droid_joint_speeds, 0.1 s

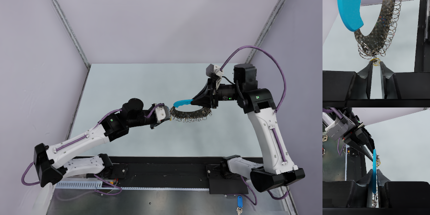R joints 12 66 85 -55 -66 -24, 194 -106 392, 12 96 -25, 98 -16 -15, 7. L joints -55 61 53 -11 14 22, 184 -5 281, 33 -89 -31, -93 -24 -28, 13. Camera -184 8 967, 52 2 -86, 1 -100 -1

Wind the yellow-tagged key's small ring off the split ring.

[0.00, 0.00, 0.00, 0.00, 0.00, 0.00, 1.00, -0.01, 0.02, 0.02, -0.01, 0.04, 0.04, 0.88]
